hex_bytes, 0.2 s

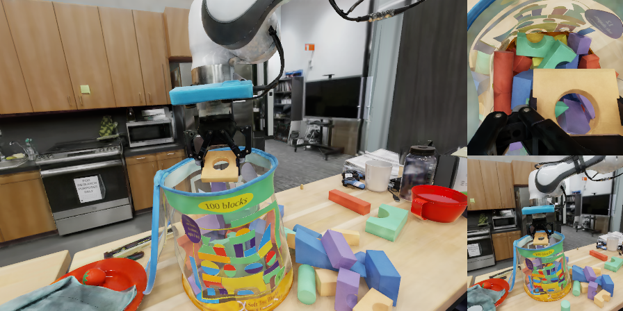R -36 160 436, 1 99 -16, -100 3 10, 70. Camera 437, -2 27 96, 100 7 0

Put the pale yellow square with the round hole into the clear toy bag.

7D58429037FF80F800AA4
